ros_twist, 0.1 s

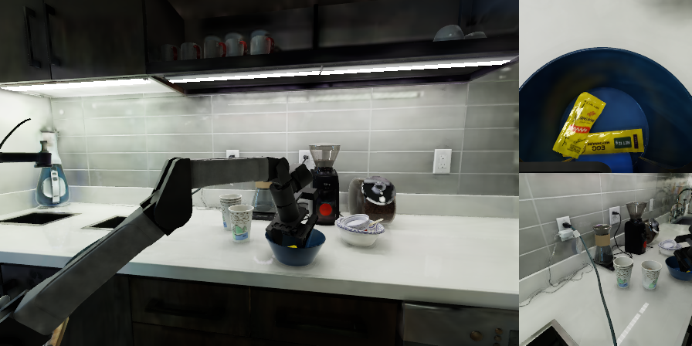R 548 27 34, 43 12 -90, 28 -96 0, 70. Camera 176 -414 315, 52 85 -11, 85 -53 -1

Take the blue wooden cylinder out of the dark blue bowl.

twist: {linear: {x: 0.000, y: 0.000, z: 0.000}, angular: {x: 0.00, y: 0.00, z: 0.00}}
gripper: {position: 0.070}
